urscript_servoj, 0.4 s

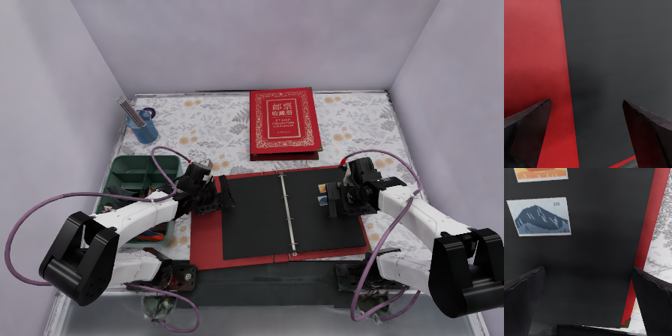R joints 10 69 32 -34 -3 7, 196 -256 32, 31 10 -95, 9 -99 -8, 91. L joints -28 74 29 -13 6 -39, 220 140 36, 43 -35 -83, 6 -91 41, 80. Camera -128 21 852, 52 2 -86, 0 -100 -2
servoj([0.1804, 1.2075, 0.5507, -0.5942, -0.0509, 0.1136]) # right
rq_move(3) # right
servoj([-0.4968, 1.2908, 0.5138, -0.2197, 0.1129, -0.6749]) # left
rq_move(36) # left

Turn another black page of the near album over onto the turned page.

servoj([0.1626, 1.1576, 0.6838, -0.8273, -0.1864, 0.1094]) # right
rq_move(2) # right
servoj([-0.5064, 1.3073, 0.4893, -0.2318, 0.0901, -0.6927]) # left
rq_move(34) # left
